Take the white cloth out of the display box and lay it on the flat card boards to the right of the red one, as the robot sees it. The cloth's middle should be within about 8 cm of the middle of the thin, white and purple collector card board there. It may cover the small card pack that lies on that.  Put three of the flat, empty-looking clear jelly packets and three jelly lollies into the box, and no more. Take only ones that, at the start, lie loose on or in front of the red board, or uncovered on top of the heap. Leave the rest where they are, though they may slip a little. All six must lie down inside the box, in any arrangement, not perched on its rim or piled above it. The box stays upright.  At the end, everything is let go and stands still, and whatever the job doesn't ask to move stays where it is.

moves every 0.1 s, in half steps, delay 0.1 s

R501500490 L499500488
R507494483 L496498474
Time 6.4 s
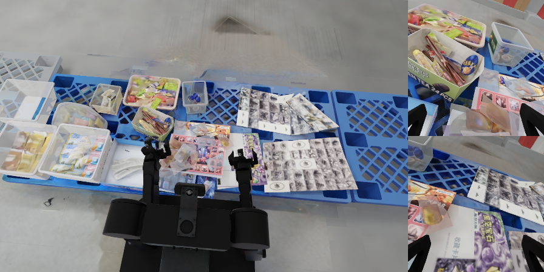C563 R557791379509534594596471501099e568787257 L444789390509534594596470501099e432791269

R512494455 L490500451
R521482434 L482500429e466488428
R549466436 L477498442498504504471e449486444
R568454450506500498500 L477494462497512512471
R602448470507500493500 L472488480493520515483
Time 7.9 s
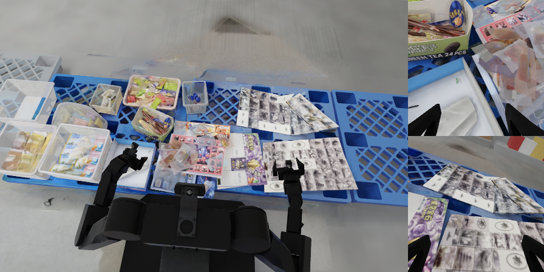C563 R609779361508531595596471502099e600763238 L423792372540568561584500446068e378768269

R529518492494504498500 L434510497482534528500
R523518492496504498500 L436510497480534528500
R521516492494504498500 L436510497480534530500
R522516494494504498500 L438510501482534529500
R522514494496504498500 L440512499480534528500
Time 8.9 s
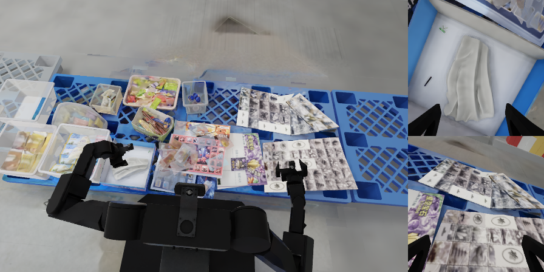C563 R613780360509533594596471501099e601761238 L400797367527596509530500405068e360740295

L460520497
L443540494
L443556490
L463556487496494498500
L491544491496496494500e506512498
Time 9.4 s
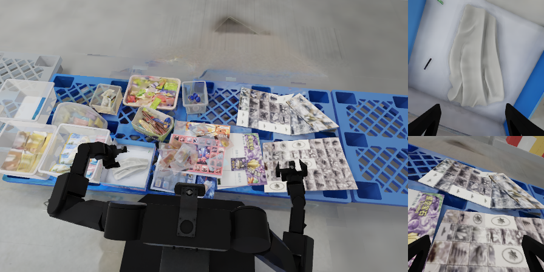C563 R613780360509533594596471501099e601761238 L388804367523597508527502404068e360741295

L502522496e500498502
L495512492
L492500501
L492498501
L492498501
L492498501
L492500501
L494500500
L496500500
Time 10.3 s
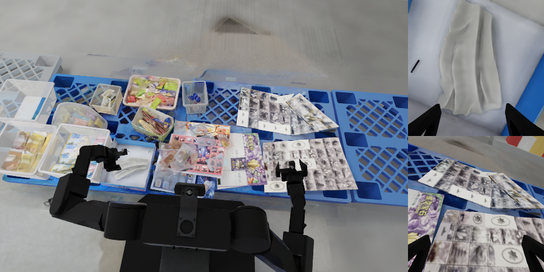C563 R613780360509533594596471501099e601761238 L389809365526596506528499404068e361743295

hold
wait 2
L500508500
L502518500
L510542497
L518564495e514524505
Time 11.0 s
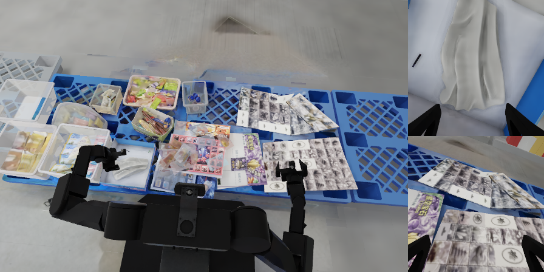C563 R613780360509533594596471501099e601761238 L386810366522597508528501404068e361743295

L535580491497500492500e519530511
L529586482494504498500
L532564493498500494500
L530548496498500494500
L524536500
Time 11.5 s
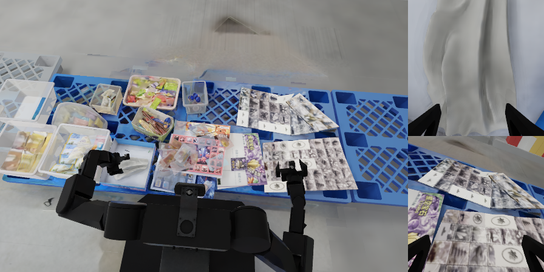C563 R613781360509533594596471501099e601761238 L388825366523597509529502404068e365747297

L522534500
L525520506e509506517
L524514504e507504513
L522512496
L517512493
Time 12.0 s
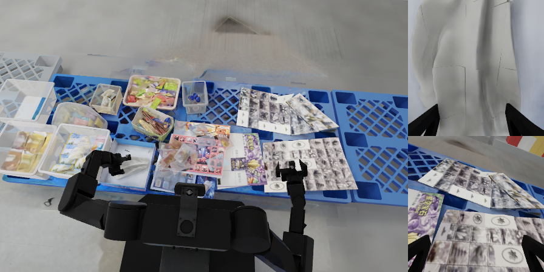C563 R613781360509533594596471501099e601761238 L388828366523597509529502404068e366748299

L518512495
L518510495
L518512495
L518512495
L518510495498502496460
L518510495498502496460
L515512493496502498460
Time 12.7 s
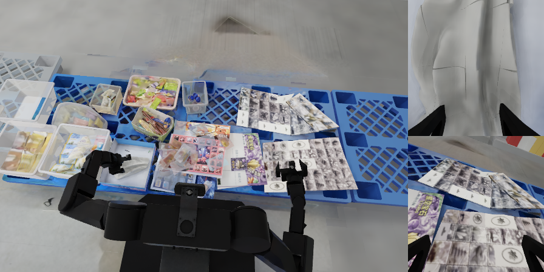C563 R613781360509533594596471501099e601761238 L388828367524597509529502404046e366748299

L513512491496502498464
L514512495498500498470
L514510495498500498470
L514508497498500498470
L514498499
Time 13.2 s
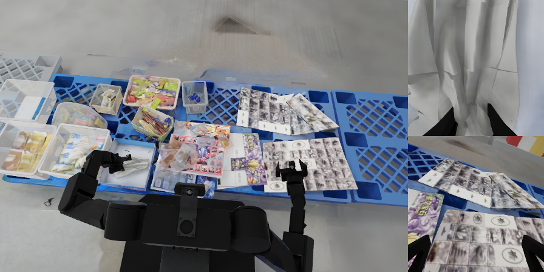C563 R613781360509533594596471501099e601761238 L389829366524597508529501404029e366748299

L514488499
L512460501
L510436501
L502406506506504500490
L488386503506504504490e457432485
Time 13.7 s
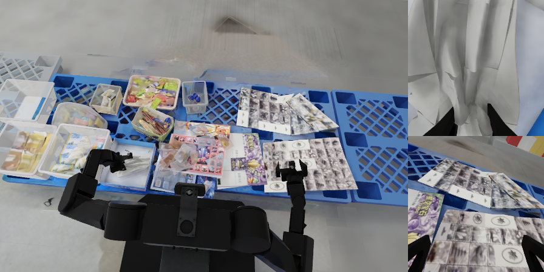C563 R613781360509533594596471501099e601761238 L393822366527596505531497405029e365747298

L480390506506504506490e457424489
L484410499505508508490
L500436506506506504490
L505452508506506504490
L500470506
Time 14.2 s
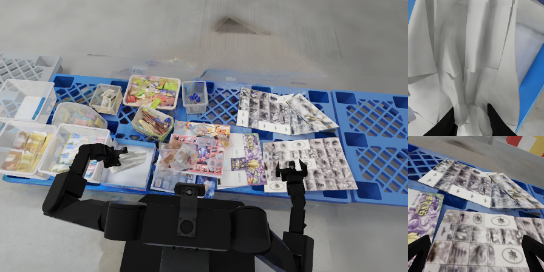C563 R613781360509533594596471501099e601761238 L391804365526596506530498405029e358736296

L496478506
L498482506
L496482506
L498482506
L496482506
L498486504
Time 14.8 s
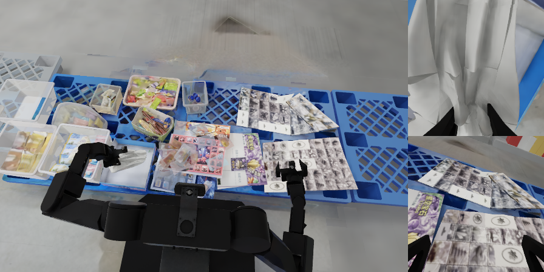C563 R613781360509533594596471501099e601761238 L391802365525597506529499404029e358734296

L498492502
L500496502
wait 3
L508490499
L518484499
L542468497
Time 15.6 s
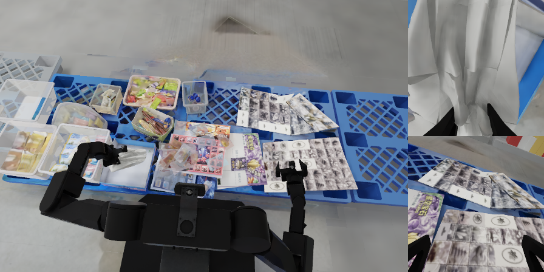C563 R613781360509533594596471501099e601761238 L391799366525597508529500404029e357733296

L564456493
L598452494502506498490
L622454494502506494490
L646474496503510488490
L661494503505510482490
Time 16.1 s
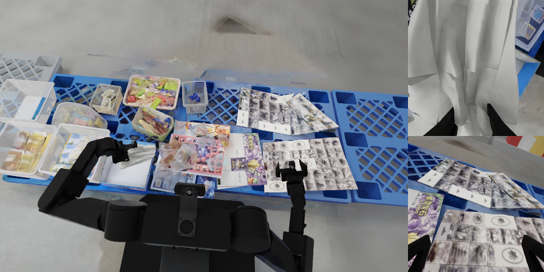C563 R613781360509533594596471501099e601761238 L409788366525597509532500405029e358732299

L669506501502510480490e549562556
L661504501503508482490e551552560
L651498504505508486490
L657500504505508484490
L664502497503508482490
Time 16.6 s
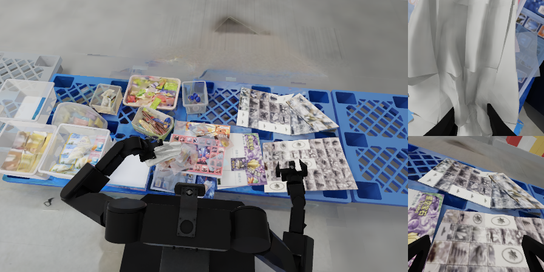C563 R613781360509533594596471501099e601761238 L444787369536592512530501405029e369745312

L660500499503506482490e581550564
L657498502503506482490e583538566
L649498502503508486490
L655500502501506482490
L657506502501506484490
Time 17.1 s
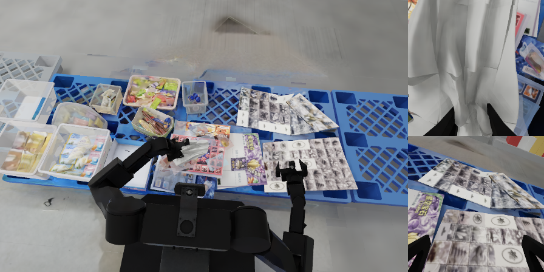C563 R613781360509533594596471501099e601761238 L480786371549586515527501404029e390757325

L647508506499504486490
L647506506499502486490e612522545
L647508508499502488490e616516541
L647510504499504488490
L649510506499502486490
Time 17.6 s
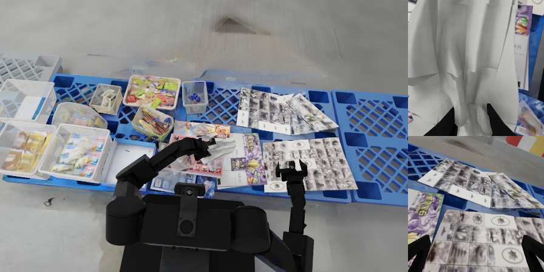C563 R613781360509533594596471501099e601761238 L515785373560578517525502403029e416764335

L647512504497502490490
L637522507499502490490
L631530506499502488490
L598562500
L576580498496500500490
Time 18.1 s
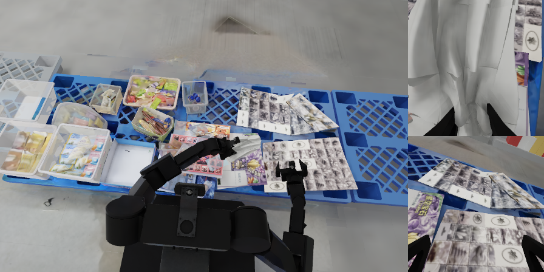C563 R613781360509533594596471501099e601761238 L548787376571569518524501403028e441765340

L548610496
L530634494494500506490
L513632489493500509490
L509618483493500509490
L510592479492500505490
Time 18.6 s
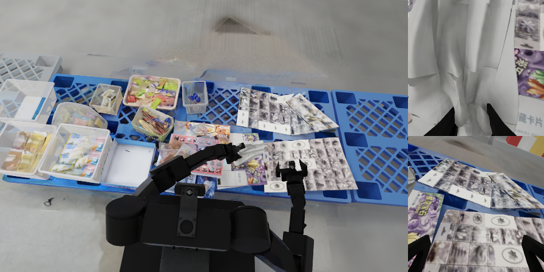C563 R613781360509533594596471501099e601761238 L556808379571567520524503403028e451764339

L510576477492500505490
L510560477494502504490
L510552477494502504490e524494498
L508538477496502504540e520496500
L506528479496502504540
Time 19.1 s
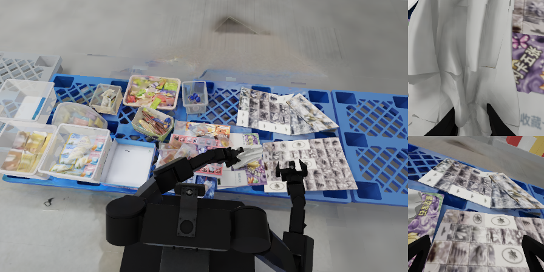C563 R613781360509533594596471501099e601761238 L557820378571568519524502403030e455764339

L509518483496500502537
L509514485496500502517
L511510485
L511510485
L509508487
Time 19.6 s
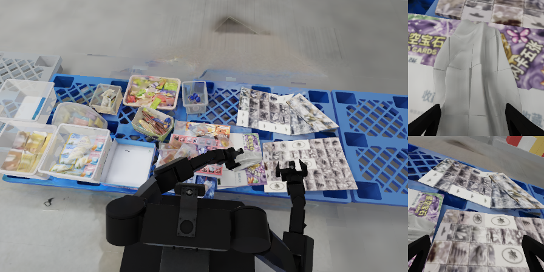C563 R613781360509533594596471501099e601761238 L557822378570569518524501403068e456764339

L505508490
L501508492
L501506492
L502502494
hold
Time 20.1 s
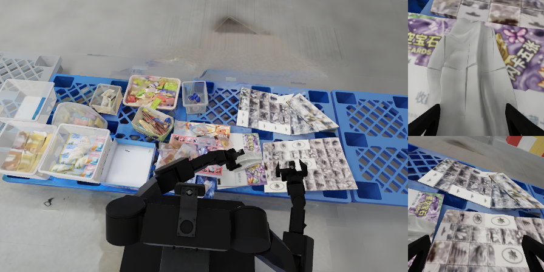C563 R613781360509533594596471501099e601761238 L558823376570570517523501403068e457764339

hold
hold
hold
L496488498
L492476497
L480446498
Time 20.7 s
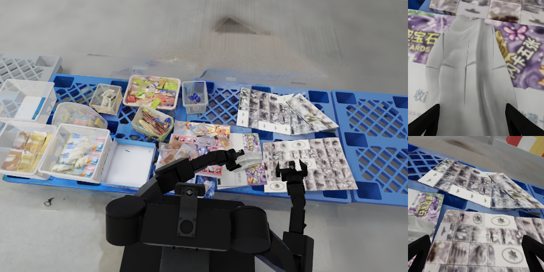C563 R613781360509533594596471501099e601761238 L558823375569571517523500403068e456764338

L460426503
L461418515504498496500
L479420514506500494500
L485438509504500494500
L475454514504500496500
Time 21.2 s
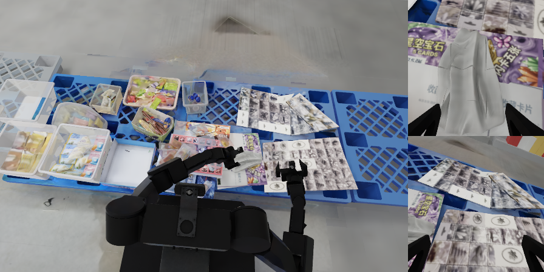C563 R613781360509533594596471501099e601761238 L554809373569571515522499403068e448766338

L460480523502494506531e465488515
L460490521499492514531e475486516
L461490511496494524519
L463478513494490529500
L453474516493488535500
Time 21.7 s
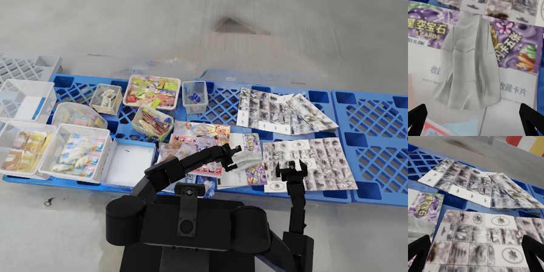C563 R613781360509533594596471501099e601761238 L546808372557581514529497404098e445765339

L447472512491488537500
L439474513491488537500
L435476509491488537500
L441480511495490533500e487460537
L451482512496492526500e485452541
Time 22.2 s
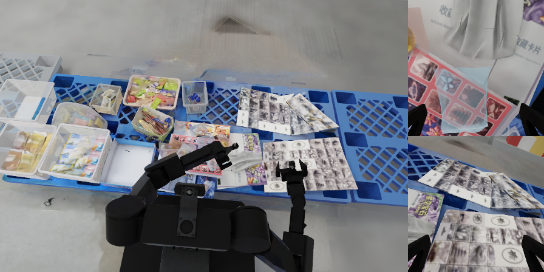C563 R613781360509533594596471501099e601761238 L531807371522597506541496409098e445762343

L454484524504496522500
L464488523501496512500
L477494512e485474519
L485492517e485476519
L482488526508500503500
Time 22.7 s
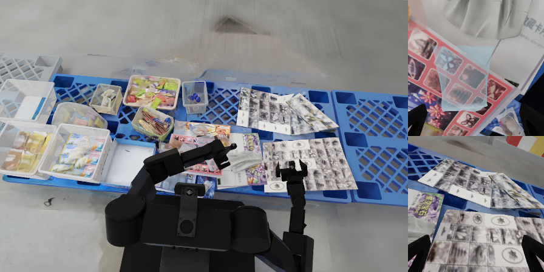C563 R613781360509533594596471501099e601761238 L526806370510600502544497410098e445756347

L486490521506498500500
L485490519
L485490519
L489492515
L497492510
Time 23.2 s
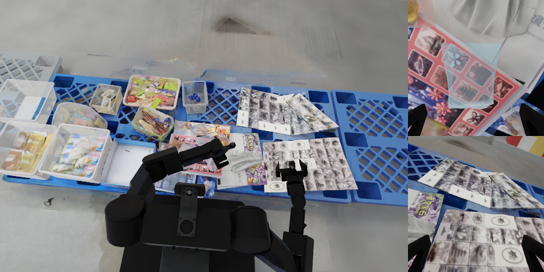C563 R613781360509533594596471501099e601761238 L524806372509600504544499410098e444755349

L500494504
L498498504
L498498502
hold
hold
hold
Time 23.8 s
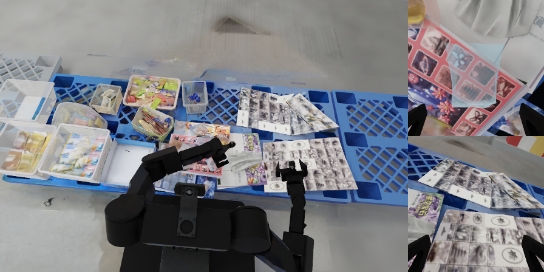C563 R613781360509533594596471501099e601761238 L524805373509599504544500410098e443754349

hold
L500512500
L502524498
L502554494498502502500e510494505
L503582490496504504500e518496501
L490582495499502510500
L494562500498498506500
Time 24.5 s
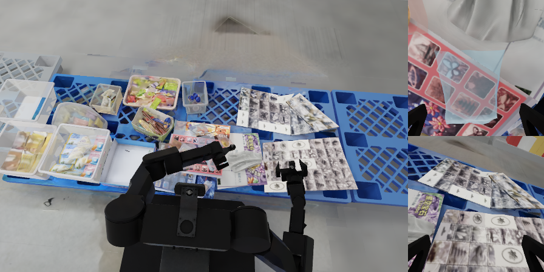C563 R613781360509533594596471501099e601761238 L525813373511599506543501410098e444754349

L506548494
L509546489494500504500e526498500
L511534483494500502500e522496500
L507518485
L508504495
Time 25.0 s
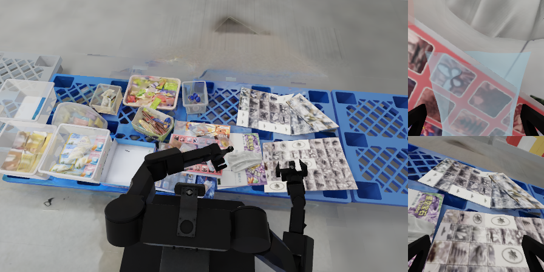C563 R613781360509533594596471501099e601761238 L524822374510599505544500410098e446754349

L510504495
L510504495
L510504495
L508502495
L506502496
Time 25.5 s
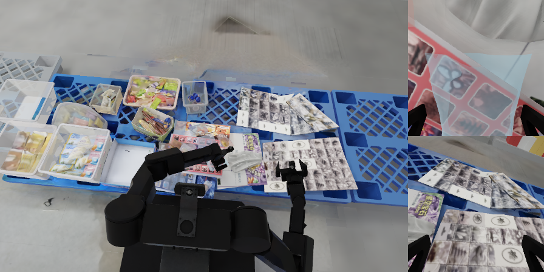C563 R613781360509533594596471501099e601761238 L524822374510599505544500410098e447753349

hold
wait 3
L502500498500502500495
L502500498500502500495
L500500500500500500491
L498500502500500500491
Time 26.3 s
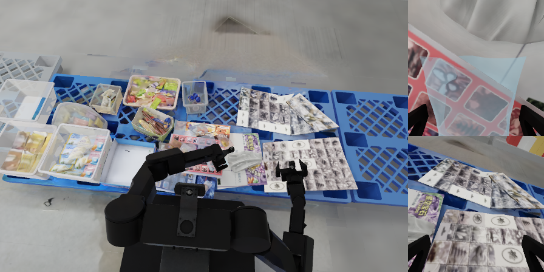C563 R613781360509533594596471501099e601761238 L525822373510599505543500410092e447753349

L498500502500500500491
L498500502500500500491
L496500502500498500491
L496500502500498500491
L498500502500500500491
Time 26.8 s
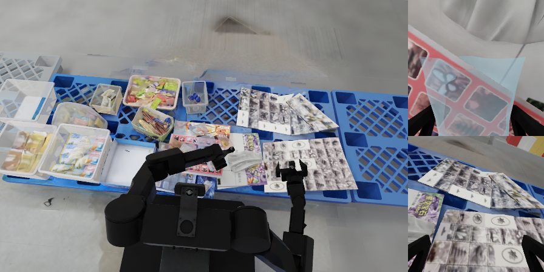C563 R613781360509533594596471501099e601761238 L525822373510599505543500410075e447753349

L498500502500500500491
L498500502500500500491
L496500502500500502495
L498500502500500502495
L498490502500500500495
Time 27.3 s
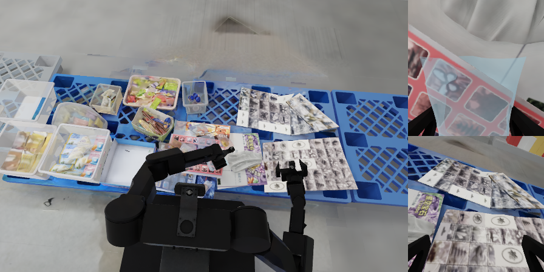C563 R613781360509533594596471501099e601761238 L525822373509599505543500410071e447753349

L500482500500500500505
L504456498
L508430495
L510416499502502494500e482458528
L504418502502502494500e480450532
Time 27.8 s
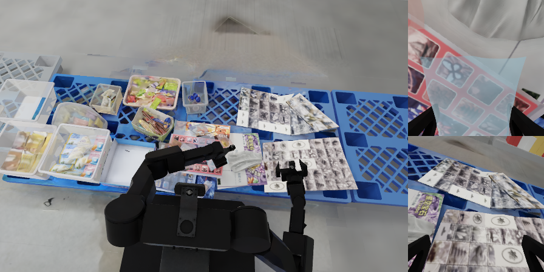C563 R613781360509533594596471501099e601761238 L525814373508600503545499410071e447751351

L496440502506506500500
L497466492
L497488486
L497498488e494488506
L495502490e494490506
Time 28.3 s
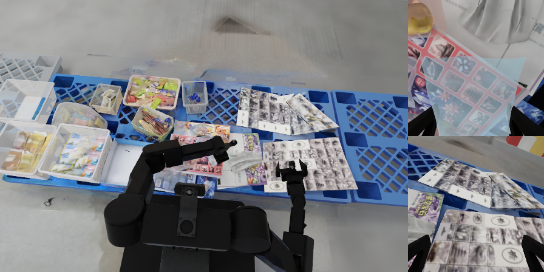C563 R613781360509533594596471501099e601761238 L526803374510599505544500410071e445744355

L492498499
L494498498
L496498496
L496500496
hold
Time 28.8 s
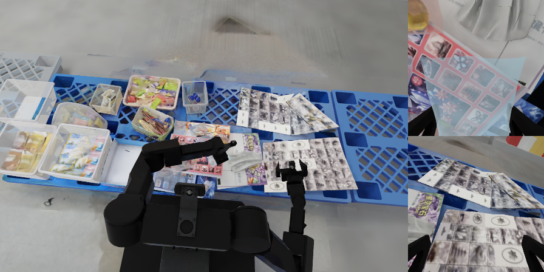C563 R613781360509533594596471501099e601761238 L525803374509599504543500410071e444743356

hold
hold
hold
L492492499
L488482497
L464462497
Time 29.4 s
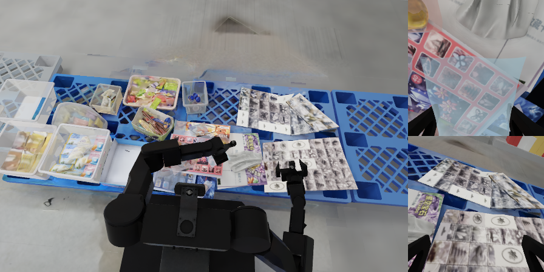C563 R613781360509533594596471501099e601761238 L524803373509599504543500410071e442742356

L444444498e440446525
L407450497504486500500e409446519
L378464502511478507500
L370490476502478502500
L371504466500478502500
